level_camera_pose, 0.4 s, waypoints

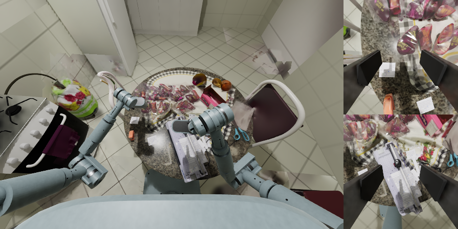R 93 553 238, 8 92 39, 99 -5 -9, 72. L -228 691 449, 2 93 36, 100 -1 -4, 77. Base. Head 0 60. Camera 792, 0 87 50, 100 0 0
R523638310508592539599495491072 L443673362502593536600499496077 B500500500 E500500

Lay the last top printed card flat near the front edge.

R535659333508597523600492502071 E500499
